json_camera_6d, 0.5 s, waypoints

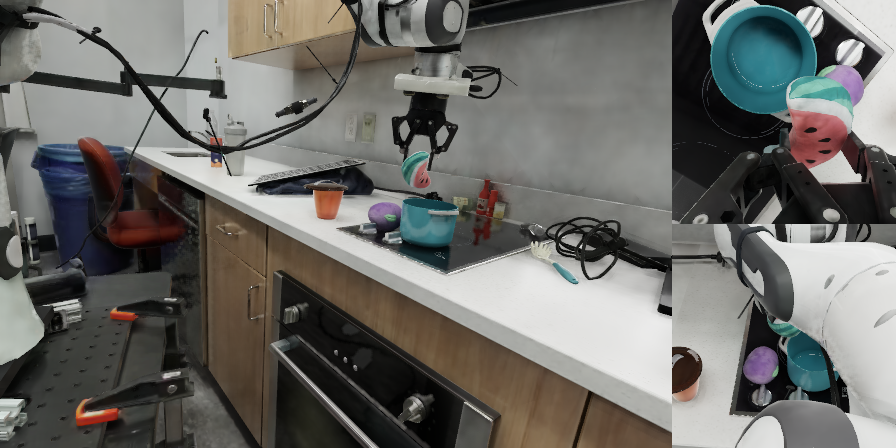R 178 -132 803, -10 93 34, -94 -21 28, 50. Camera 222, 7 -96 -26
{"arm": {"position": [0.178, -0.132, 0.803], "rotation": [-0.327, 0.293, -0.898, -0.939, -0.205, 0.275], "gripper": 0.050}}

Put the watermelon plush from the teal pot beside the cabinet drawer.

{"arm": {"position": [0.116, -0.168, 0.994], "rotation": [-0.492, 0.519, -0.699, -0.870, -0.271, 0.412], "gripper": 0.010}}
